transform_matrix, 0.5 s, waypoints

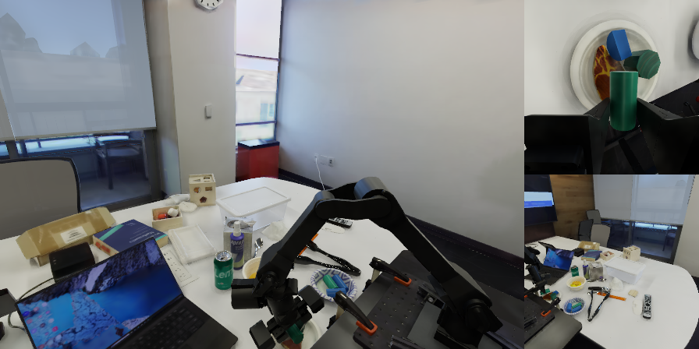R 288 161 67, -4 -35 -93, -25 -90 35, 25. Camera 19 559 664, 67 -66 -34, -69 -72 4
matrix: 0.968 -0.247 -0.037 0.288 -0.244 -0.903 -0.355 0.161 0.054 0.353 -0.934 0.067; gripper: 0.025

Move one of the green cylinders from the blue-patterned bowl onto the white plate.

matrix: 0.968 -0.246 -0.040 0.289 -0.244 -0.902 -0.356 0.161 0.051 0.355 -0.934 0.056; gripper: 0.012
